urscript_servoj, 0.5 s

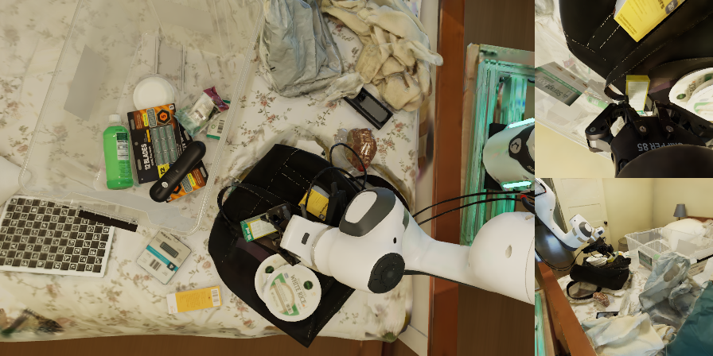R joints 74 38 -46 -130 -20 180 31, 580 264 147, 56 -13 -82, -37 85 -39, 42. Camera 582 269 1038, 2 -13 -99, -99 -16 0
servoj([1.2915, 0.6651, -0.8042, -2.2605, -0.3450, 3.1362, 0.5363])
rq_move(133)

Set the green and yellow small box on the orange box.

servoj([1.0413, 0.6297, -0.5123, -1.9951, -0.2683, 2.8939, 0.4631])
